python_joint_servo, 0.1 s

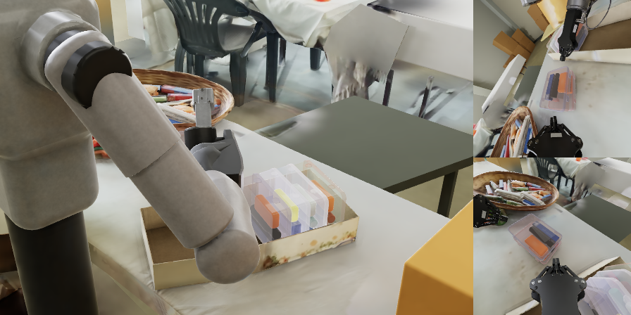R joints 20 34 -60 -105 36 35 -12, 406 42 93, 55 55 -63, 75 -65 8, 0. L joints -21 80 79 -107 -9 -7 17, 368 254 93, 72 -45 -53, -68 -34 -65, 0. Camera -326 -899 818, 55 66 -51, 76 -64 0
right.servo_j([0.348, 0.585, -1.050, -1.832, 0.624, 0.617, -0.203])
right.gripper.move(0.000)
left.servo_j([-0.364, 1.402, 1.378, -1.862, -0.159, -0.118, 0.296])
left.gripper.move(0.000)

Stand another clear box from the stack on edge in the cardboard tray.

right.servo_j([0.329, 0.555, -1.079, -1.763, 0.597, 0.558, -0.200])
left.servo_j([-0.354, 1.334, 1.393, -1.777, -0.137, -0.140, 0.305])
